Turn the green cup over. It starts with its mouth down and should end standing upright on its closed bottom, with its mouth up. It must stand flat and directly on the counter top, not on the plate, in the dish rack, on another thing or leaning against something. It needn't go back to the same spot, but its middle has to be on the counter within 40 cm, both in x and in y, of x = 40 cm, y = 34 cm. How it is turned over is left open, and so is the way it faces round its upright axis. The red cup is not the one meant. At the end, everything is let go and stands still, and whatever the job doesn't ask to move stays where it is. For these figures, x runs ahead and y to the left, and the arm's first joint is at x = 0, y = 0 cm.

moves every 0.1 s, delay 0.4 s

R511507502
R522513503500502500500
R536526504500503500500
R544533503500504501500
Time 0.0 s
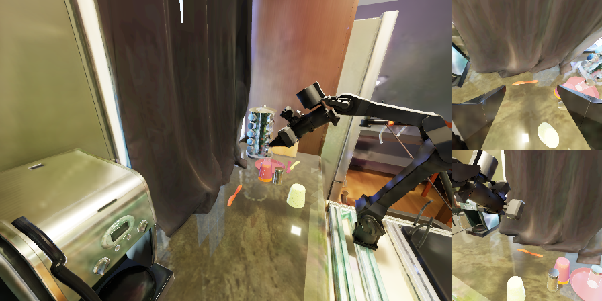C522 R546554403434562541553500585087

R545540501500504501500
R542541498501504501500
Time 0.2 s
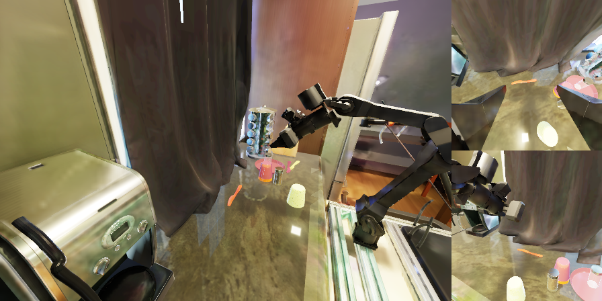C522 R548556404434562542554500584086

R539545496501504501500
R536547494502504502500
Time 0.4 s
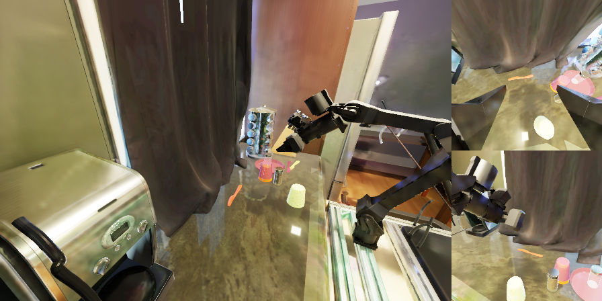C522 R556562405435562544556500583086

R532549494502504502500
R529552494502504502500
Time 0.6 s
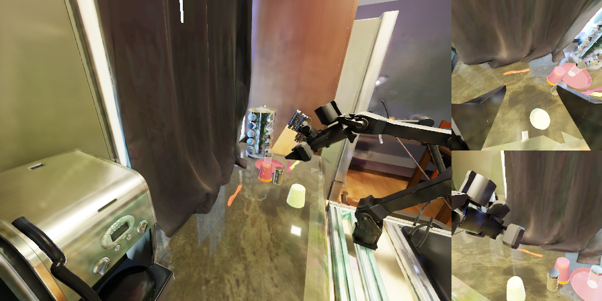C522 R563568405436562545558500582086

R522543495501504501500
R515534496501503501500
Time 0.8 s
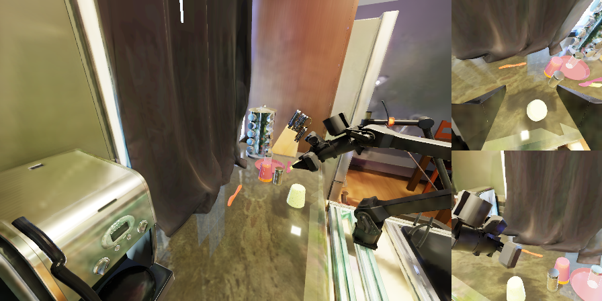C522 R573579403437561548561501579086

R507516498
R502505499
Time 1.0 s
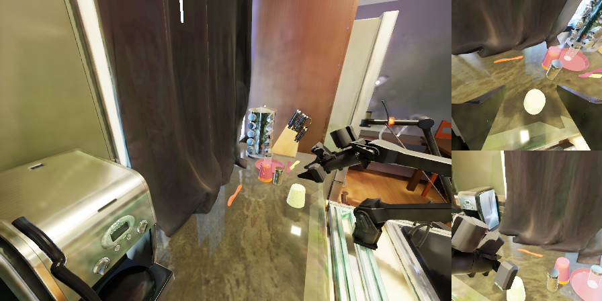C522 R578587402438560550563501578086

R499497500
hold
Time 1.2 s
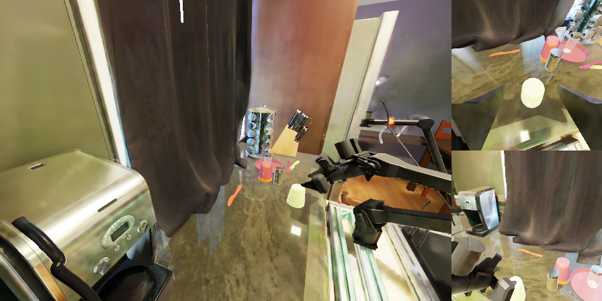C522 R584598401439559552565501576086

hold
hold
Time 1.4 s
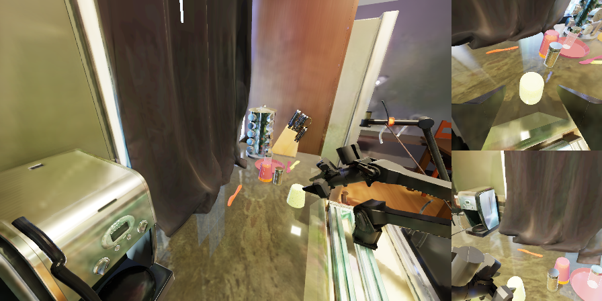C522 R585601401439559553566501575086

hold
hold
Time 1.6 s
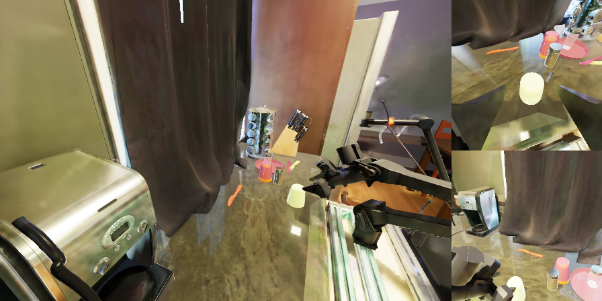C522 R585601400439558553566501575086

hold
hold
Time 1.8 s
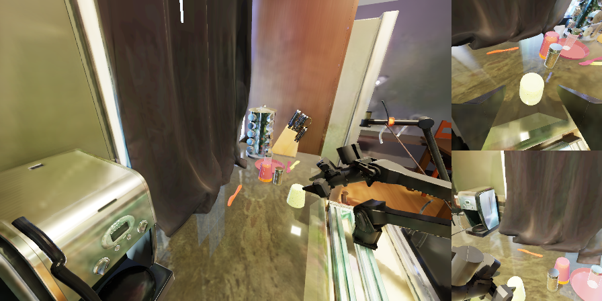C522 R585601401439558553566501575086

R497509504501499501495
R494517509501498502495
R489526512502497502500
R487529512503497503500
R488529510502498502500
R489526509
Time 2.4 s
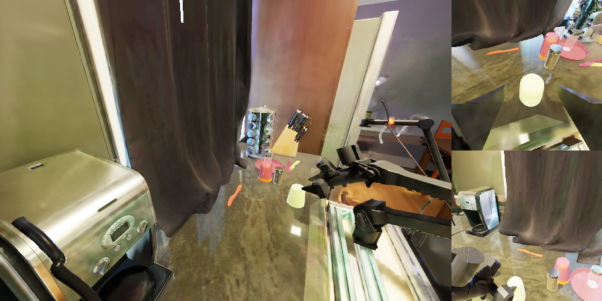C522 R585601401438557554566500575084

R492519506
R495514504
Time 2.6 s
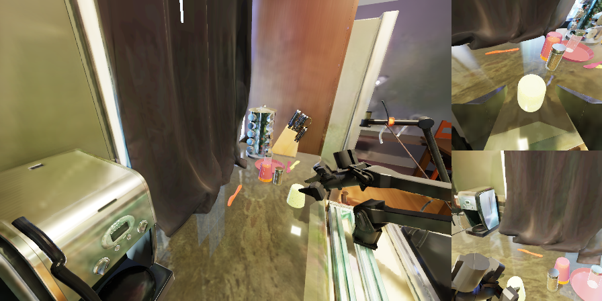C522 R582607404435554554563500577082

R498507502499500500495
R499503501500500500495
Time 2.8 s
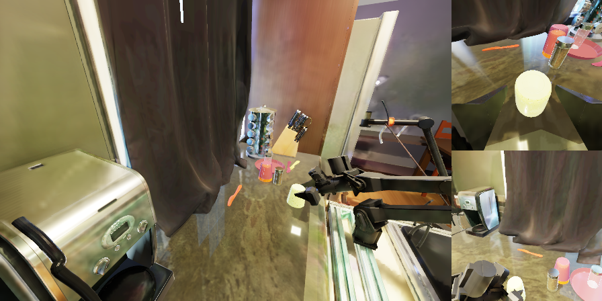C522 R580613406434554553562500578081

R500500501500500500492
R500500500500500500492
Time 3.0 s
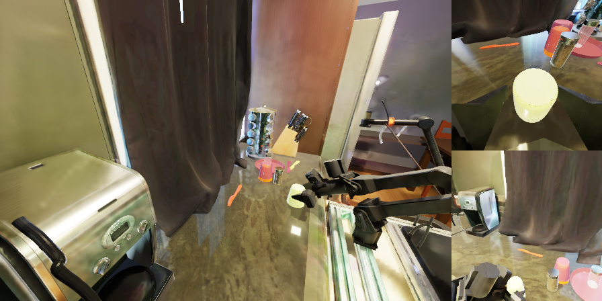C522 R578617407434554553563500578081

R501494499500500500492
R501489499500500500492
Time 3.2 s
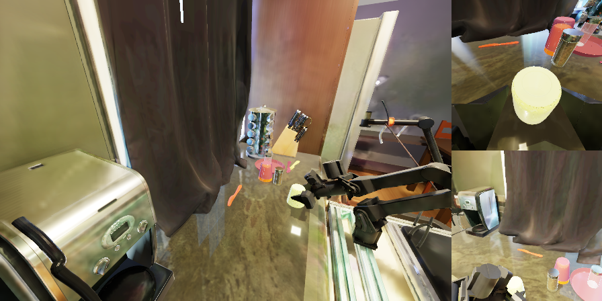C522 R578618408434554553563500578076

R500483500500500500495
R499481500500500500492
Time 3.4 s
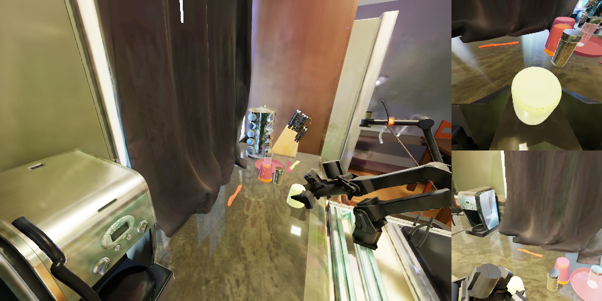C522 R578618408434554553562500578069

R500488500500500500495
R500496501500500500495
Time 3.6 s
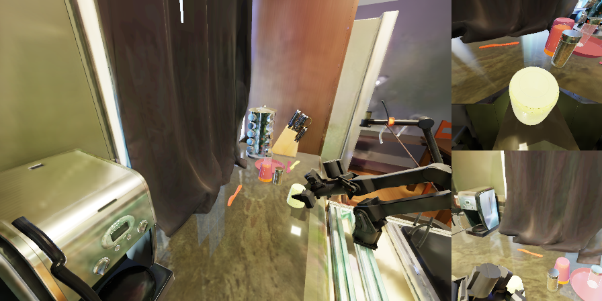C522 R578617407434554553562500578066

R500499501500500500506
hold
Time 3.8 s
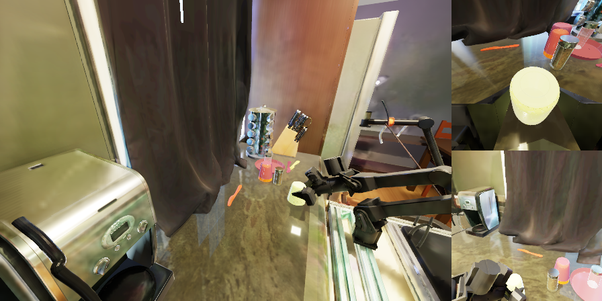C522 R578613408434554553562500578064

hold
hold
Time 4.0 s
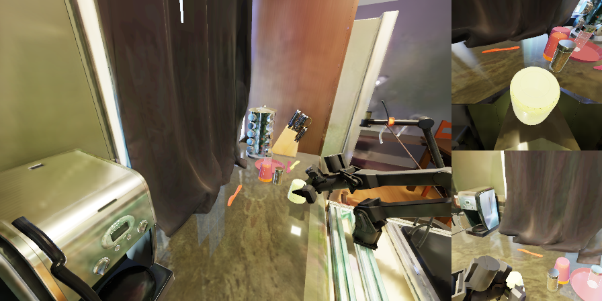C522 R578611408434554552563500578064

hold
R500500498494500495500
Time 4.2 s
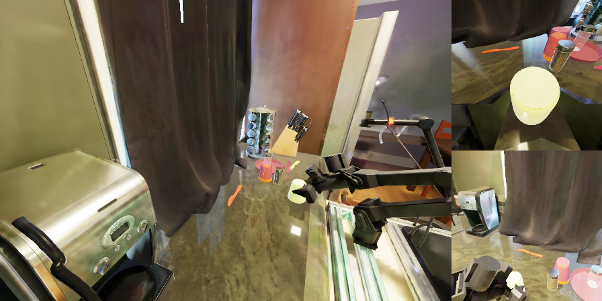C522 R578611408434554553563500578064

R499500496488500490500
R499500493482500483500
R499502490478501478500
R499502487477500476500
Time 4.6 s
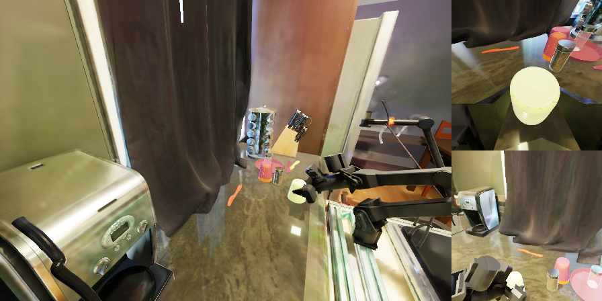C522 R578611408434555552562501578064

R499504487478499476500
R499505486479498476500
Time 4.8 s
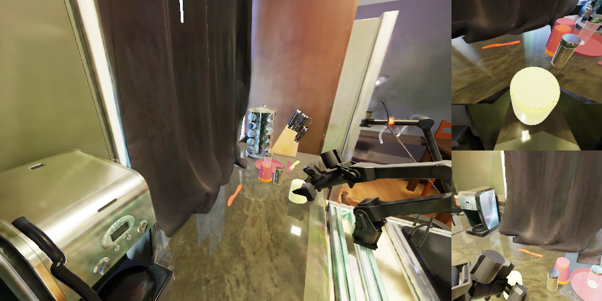C522 R578611407438562547562503578064

R499505485480497475500
R500507483480497474500
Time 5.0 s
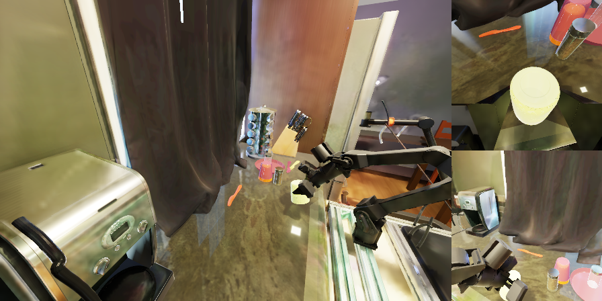C522 R577611404451581534563506578064

R500507484481496473500
R500508484482496473500
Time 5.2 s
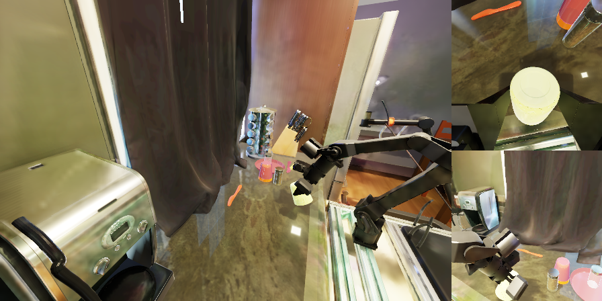C522 R577612401465592520563507577064

R501509483483495473500
R501511484484495473500
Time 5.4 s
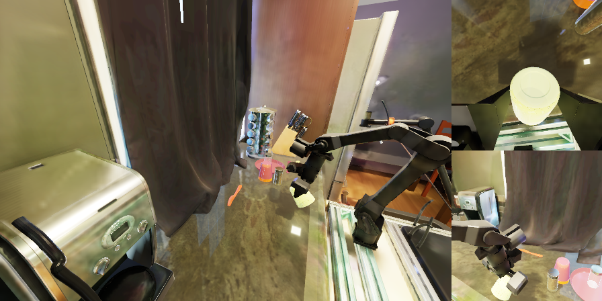C522 R577612399478597509563507578064

R502512485484496473500
R502514490487497476500
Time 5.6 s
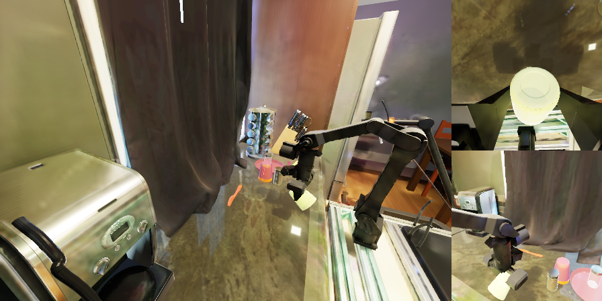C522 R577614395500600492561506579064

R502515494489497479500
R501512497493499487500
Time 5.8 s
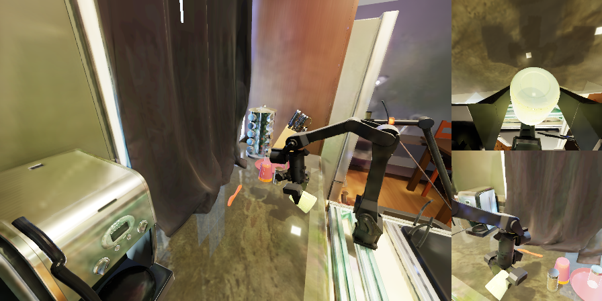C522 R577616391519596481559504580064

R501509499496500493500
R500504501499500498518
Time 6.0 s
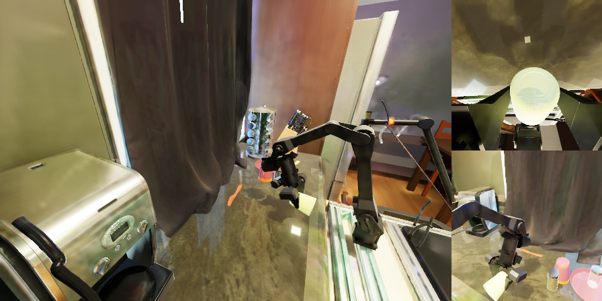C522 R577618389536589472558502582064

R500501501500500499518
R500500500500500500511
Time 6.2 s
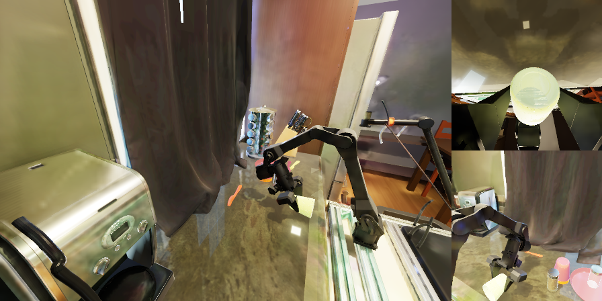C522 R578620388546583467557501582064

hold
hold
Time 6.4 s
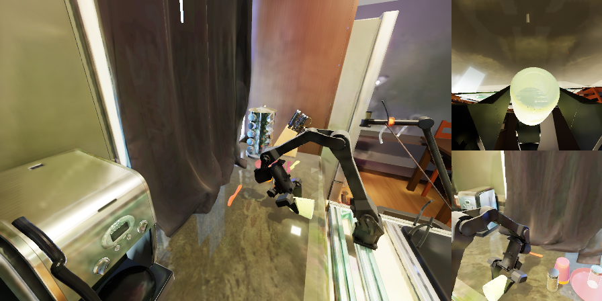C522 R578622387550579465557501582067

hold
hold
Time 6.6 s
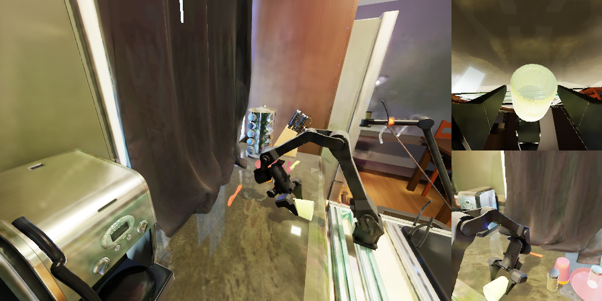C522 R578622387551579465557501582083

hold
R500501500505500506500
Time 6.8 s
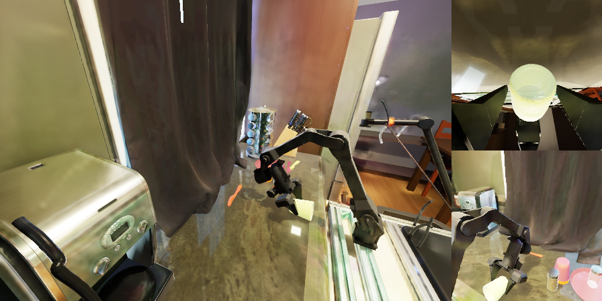C522 R578622387551579465557501582081

R500501500509500512500
R499502500514500521500
R498502500517500527500
R498502500519500529500
R497501501520500529500
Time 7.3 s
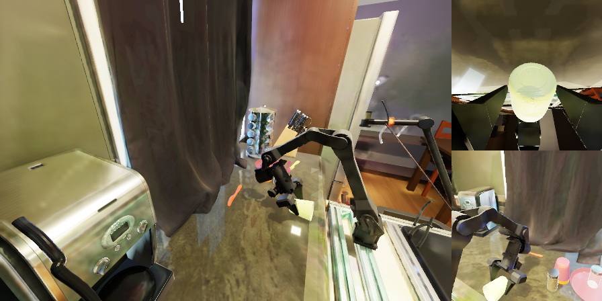C522 R578622387549580466557500582081

R498500501520500529500
R498500501520500528500
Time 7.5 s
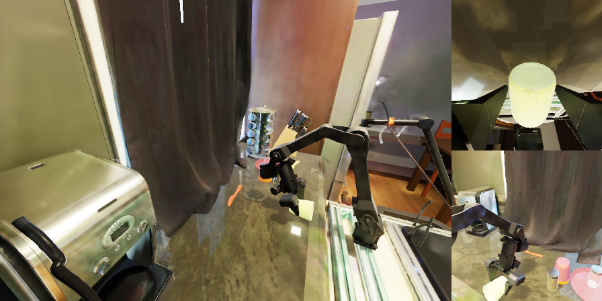C522 R578623387538589474557500582081

R497500501519500528500
R498500501519500528500
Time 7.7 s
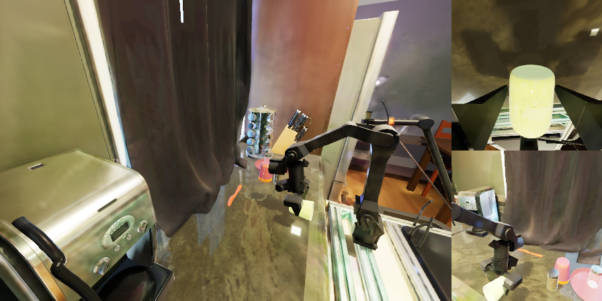C522 R578624388514599490557500582081

R498499502519500529500
R498499501520500529500
